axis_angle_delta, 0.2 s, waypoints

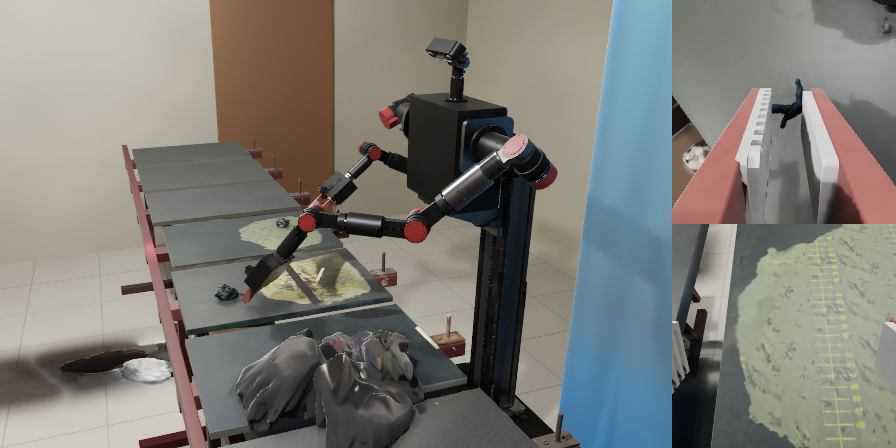R 310 -398 114, 77 1 -63, -1 -100 -3, 70. L 664 71 48, 52 -31 -80, -65 -75 -13, 11. Camera 986 1676 856, -32 -88 -34, -94 34 0

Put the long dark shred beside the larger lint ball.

right position: 0.0 0.2 0.1; rotation: 0.62 0.23 0.75 0.1
left position: 1.4 -3.8 1.3; rotation: -0.73 -0.44 0.53 12.4; gripper: 0.0
